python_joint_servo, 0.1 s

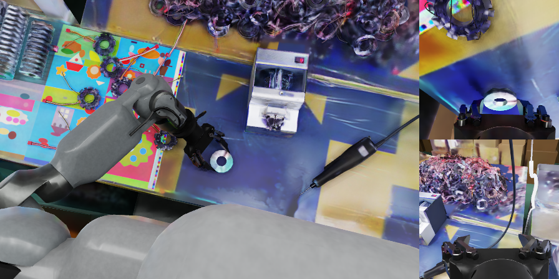R joints 84 -75 -85 116 4 -30 -78, 297 -463 269, 78 28 -57, 34 -94 0, 89. L joints 55 -61 5 -88 -157 5 -77, 263 20 18, -25 -59 -77, 91 -40 1, 60. Camera 108 12 1133, 18 4 -98, 23 -97 0
right.servo_j([1.461, -1.306, -1.476, 2.022, 0.078, -0.521, -1.357])
right.gripper.move(0.089)
left.servo_j([0.952, -1.073, 0.081, -1.543, -2.732, 0.085, -1.343])
left.gripper.move(0.060)

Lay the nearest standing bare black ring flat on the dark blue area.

left.servo_j([0.952, -1.081, 0.081, -1.530, -2.726, 0.089, -1.342])
left.gripper.move(0.049)
